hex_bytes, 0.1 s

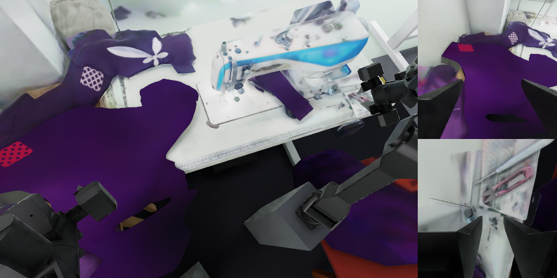R 496 694 418, -6 91 42, 37 41 -83, 31. L -280 478 56, -47 63 62, 79 0 61, 86. Camera 755, 0 93 37, 100 0 0

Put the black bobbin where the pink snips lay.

76F78582086684061EA38800800800800800800018
